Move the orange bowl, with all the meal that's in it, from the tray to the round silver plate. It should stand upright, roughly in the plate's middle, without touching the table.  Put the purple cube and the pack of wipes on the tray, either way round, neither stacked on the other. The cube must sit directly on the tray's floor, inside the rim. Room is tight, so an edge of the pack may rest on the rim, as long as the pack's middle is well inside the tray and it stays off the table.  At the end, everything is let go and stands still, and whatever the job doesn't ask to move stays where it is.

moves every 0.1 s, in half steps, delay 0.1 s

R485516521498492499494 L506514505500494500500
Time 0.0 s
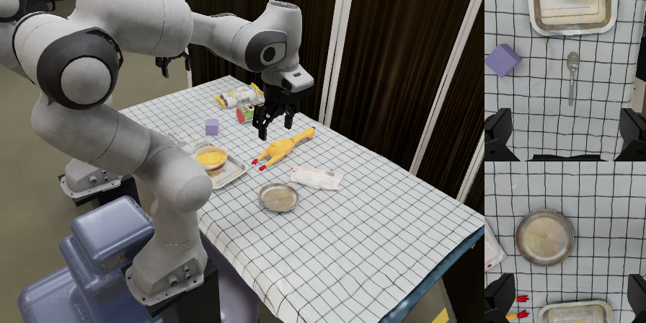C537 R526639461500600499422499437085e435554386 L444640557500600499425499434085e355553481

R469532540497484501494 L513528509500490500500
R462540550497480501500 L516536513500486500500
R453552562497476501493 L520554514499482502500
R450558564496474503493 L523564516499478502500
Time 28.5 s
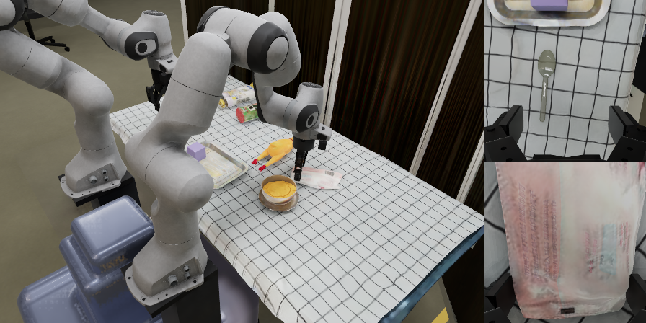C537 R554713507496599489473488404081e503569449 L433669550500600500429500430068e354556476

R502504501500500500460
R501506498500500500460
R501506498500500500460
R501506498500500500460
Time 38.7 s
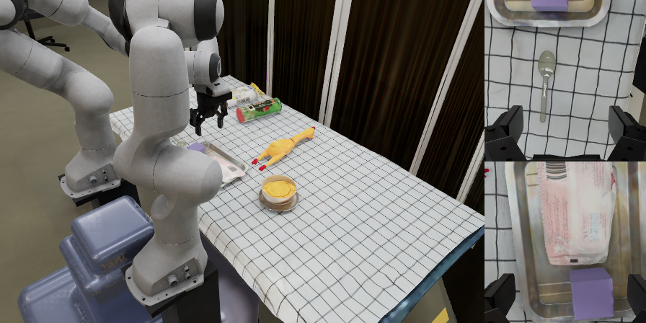C537 R474682527500599489424493436085e467551437 L433669550500600500429500430068e354555476

R487496476495496506500
R489494481497498505500
R495492488
R499490493
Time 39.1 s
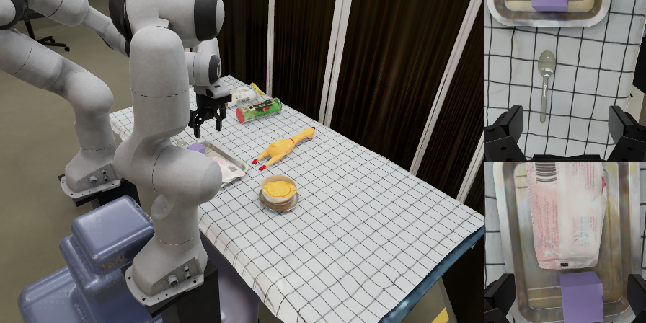C537 R472683524498599487425490435085e467550436 L433669550500600500429500430068e354555476

R500490496
R499492497
R500496500
R500500500
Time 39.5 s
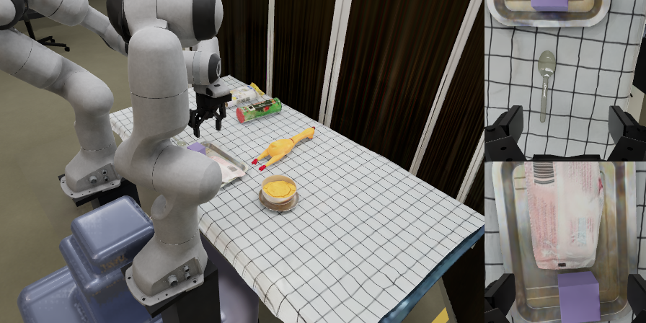C537 R472681524498599487425490435085e467550435 L433669550500600500429500430068e354555476

hold
hold
hold
hold
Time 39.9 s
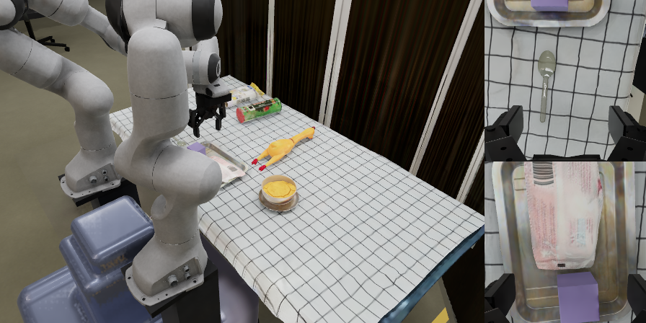C537 R472681523498599487425490435085e466550435 L433669550500600500429500430068e354555476

hold
hold
hold
hold
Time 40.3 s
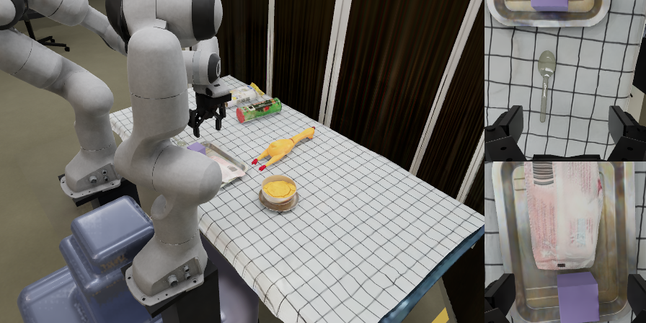C537 R472681523498599487425490435085e466550435 L433669550500600500429500430068e354555476

hold
hold
hold
hold
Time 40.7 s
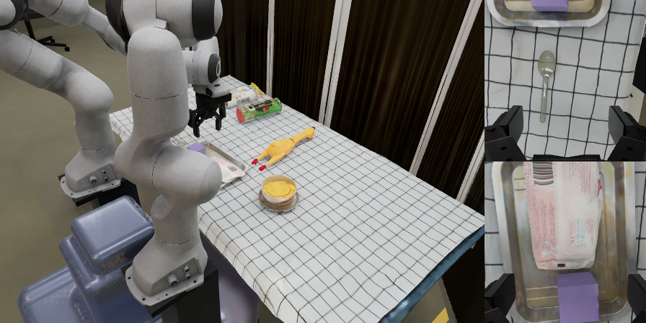C537 R472681523498599487425490435085e466550435 L433669550500600500429500430068e354555476

done
